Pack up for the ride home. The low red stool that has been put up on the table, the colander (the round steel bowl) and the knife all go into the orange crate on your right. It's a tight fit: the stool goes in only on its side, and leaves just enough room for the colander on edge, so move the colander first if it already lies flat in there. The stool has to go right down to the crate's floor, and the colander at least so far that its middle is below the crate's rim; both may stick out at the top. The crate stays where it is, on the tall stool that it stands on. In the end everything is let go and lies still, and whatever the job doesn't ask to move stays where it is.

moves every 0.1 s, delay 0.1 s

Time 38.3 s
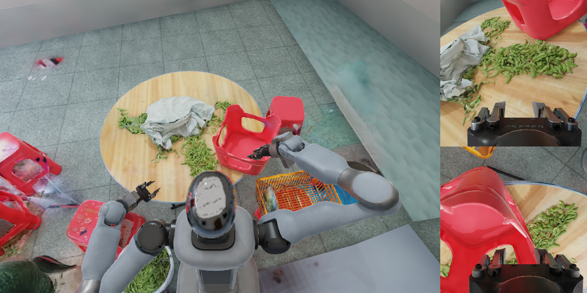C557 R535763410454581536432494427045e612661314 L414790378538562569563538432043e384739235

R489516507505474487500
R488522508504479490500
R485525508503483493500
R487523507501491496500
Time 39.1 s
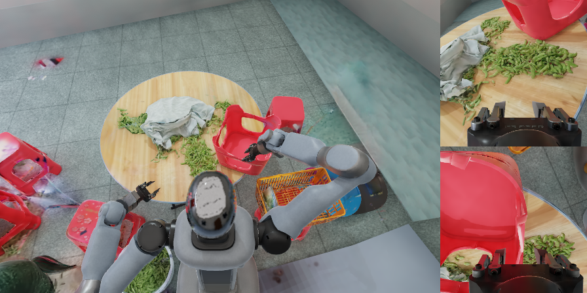C557 R528777414458587525466511407045e600657336 L414790378538562569563538432043e384739235

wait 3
R496506502
R492513503
R489521504
R487525505
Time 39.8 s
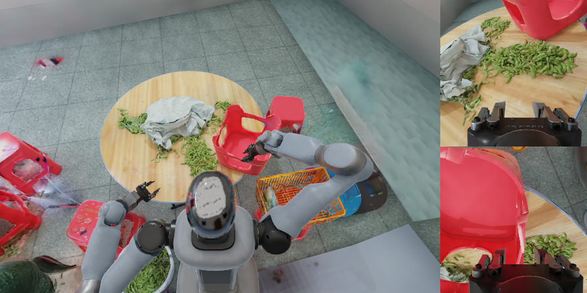C557 R525780415458587526466511407045e599659339 L414790378538562569563538432043e384739235

R488525505
R489522505
R490520506
R491519505
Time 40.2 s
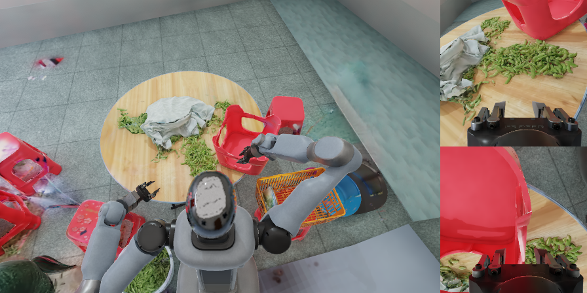C557 R521790418458587525466511406045e595662348 L414790378538562569563538432043e384739235

R492517504
R493515504
R496508503
R499502501
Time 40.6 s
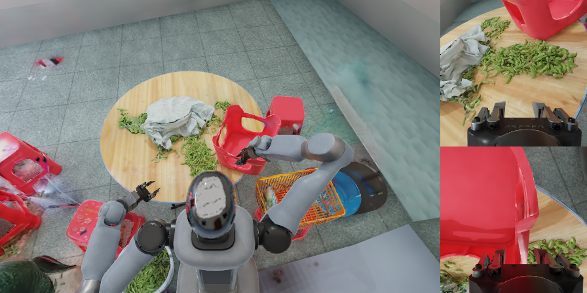C557 R518796419458587525466511406045e593666354 L414790378538562569563538432043e384739235

hold
hold
hold
R499500500500501500460
R499500500500501500460
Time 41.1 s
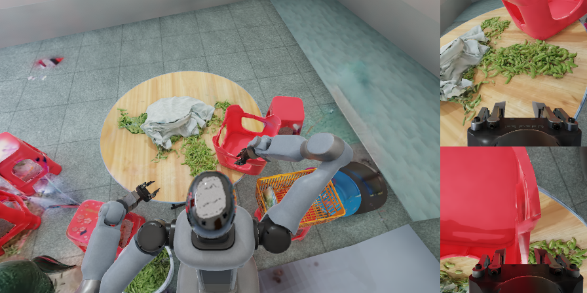C557 R518796420458587525466511407039e592666354 L414790378538562569563538432043e384739235

R500500499500500500467
R501500499500500500486
R501500500500500500493
R501500500500500500493
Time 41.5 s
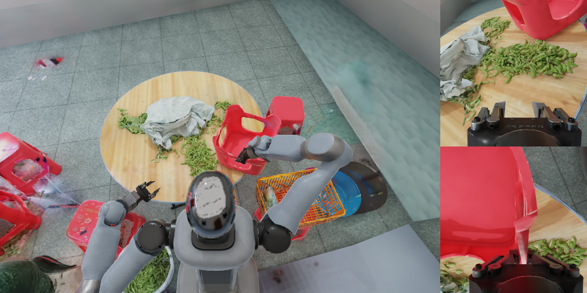C557 R517796419458587525466511407008e592666354 L414790378538562569563538432043e384739235

R501500500500500500493
hold
R500500500
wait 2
R500494500497500501493
R500487501495500502493
R499477503491500504493
R499470504489501505493
R498466510489502505492
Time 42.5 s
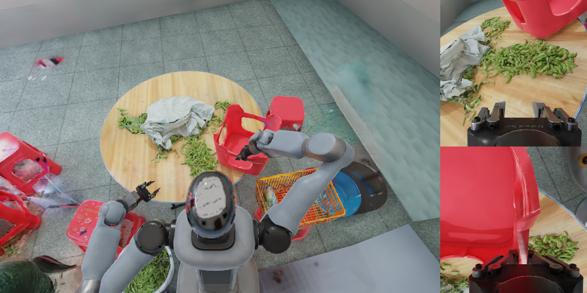C557 R518790419455588516466500406009e592664353 L414790378538562569563538432043e384739235

R496465513488503505492
R495465517488504506492
R494467520488505507492
R494469523488507507492
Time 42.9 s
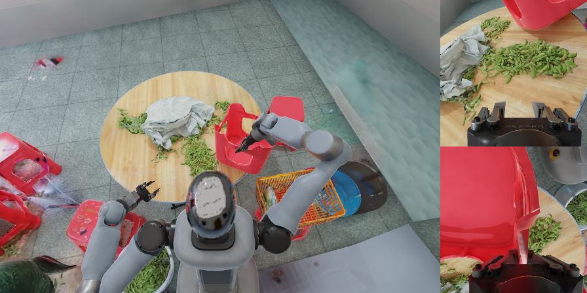C557 R517777423449586502462480410009e589663354 L414790378538562569563538432043e384739235

R493470524488508507492
R494472526488510508492
R495473527488511508492
R498470528488512509492e481506516
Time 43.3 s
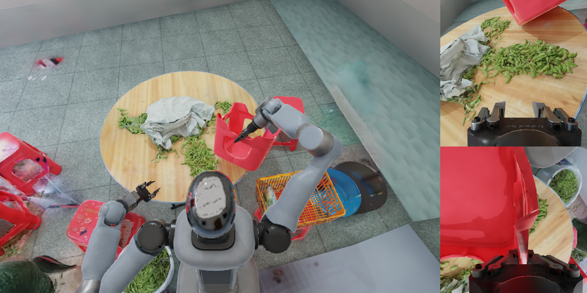C557 R515765432441580493454460421009e584666360 L414790378538562569563538432043e384739235

R500467529488512509492e480504515
R505464528490513509493
R508461528492514509493
R506460519493515510493e501494495
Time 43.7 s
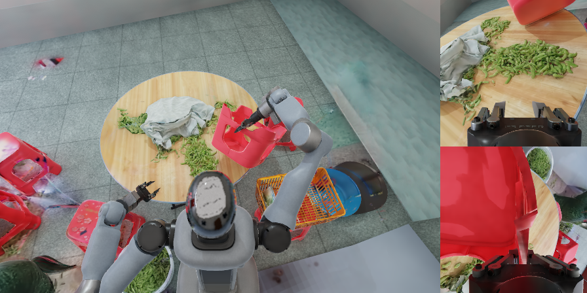C557 R516754441430571490448440440008e579668364 L414790378538562569563538432043e384739235

R504466509493517510493e497483488
R503475495494517509493
R501480486495516509493
R500484481496513509493
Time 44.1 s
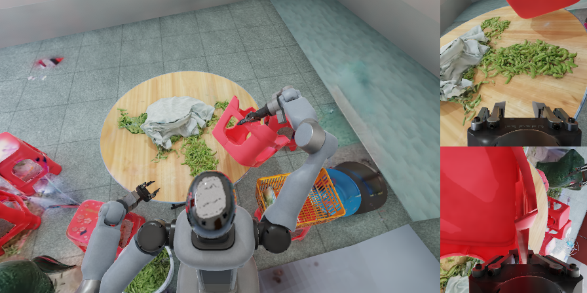C557 R519744443421561502443428460008e581663360 L414790378538562569563538432043e384739235

R499488482497511507493e498476476
R498489488499508506493e488478484
R497490491500505504493
R497491497501502502493
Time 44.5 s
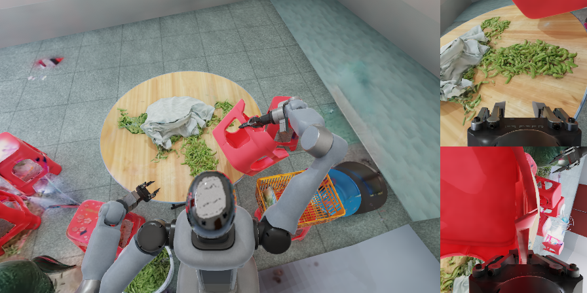C557 R520742437417555511444422473008e582655351 L414790378538562569563538432043e384739235

R497490501e496496498
R497490503
R496490503
R496490504
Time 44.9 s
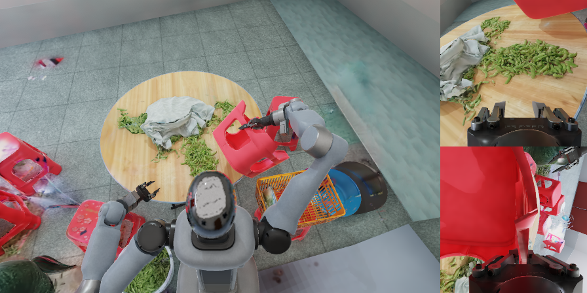C557 R521742436417555512444421474008e581654350 L414790378538562569563538432043e384739235

R496490503
R496493503
R497495502
R498497501
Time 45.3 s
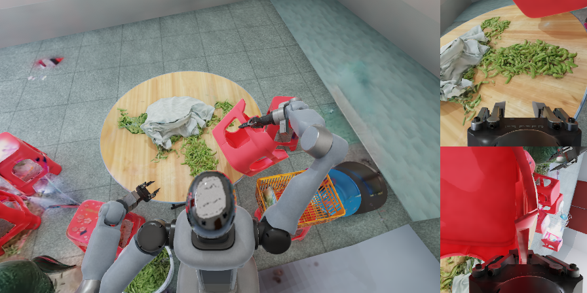C557 R520740436417554513445421473008e581653350 L414790378538562569563538432043e384739235

hold
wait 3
R501499497499503502493
R502498493498505503493
R509499486497509505493
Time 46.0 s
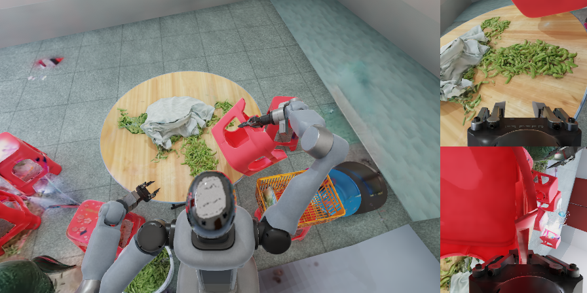C557 R519739436416552515446420474008e581652348 L414790378538562569563538432043e384739235

R514500481497513506493e500483476
R522500476497518508493e503481467
R528503473497520508493
R538506472497521508493
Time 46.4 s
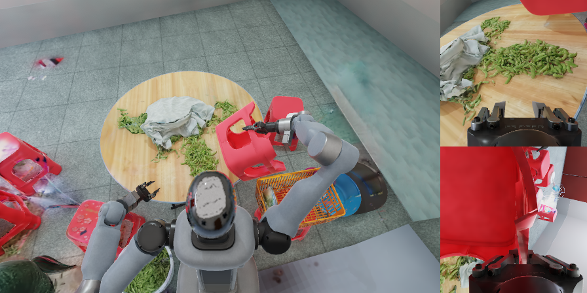C557 R527737431416544532450414487008e584647337 L414790378538562569563538432043e384739235

R542507472497522508493
R547507474499523508493
R550507475500522508493
R552509476499522507493e519503458
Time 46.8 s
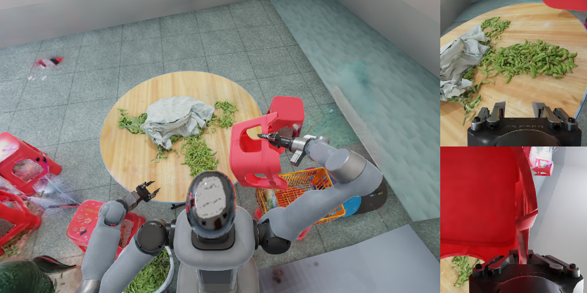C557 R546738422427536558458409503008e591644320 L414790378538562569563538432043e384739235

R553509477500522506493e516504460
R553509478501521506493
R554510479501521506493
R554510480501521505493
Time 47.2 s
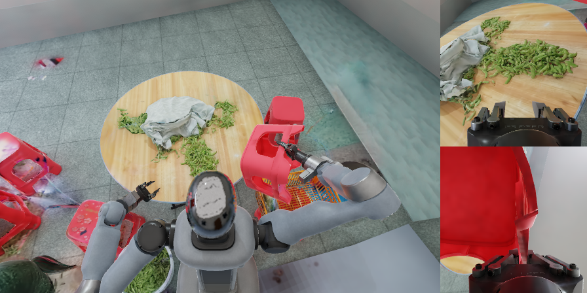C557 R570741414446529579468406513008e597645306 L414790378538562569563538432043e384739235

R554510480502520504493
R553511480502520504493e508506483
R554512479502520504493e509507485
R553511479502520503493
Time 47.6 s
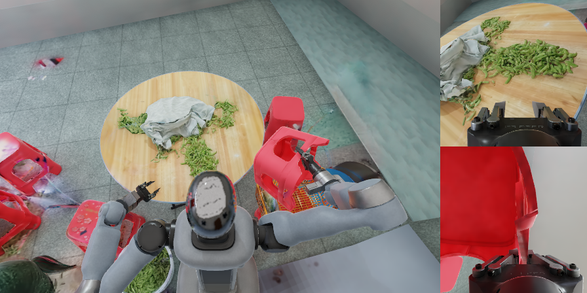C557 R594745408471524593478404518008e600647300 L414790378538562569563538432043e384739235

R553511478502520503493
R551511477503520503493
R551512477503521503493
R548511478503520502493
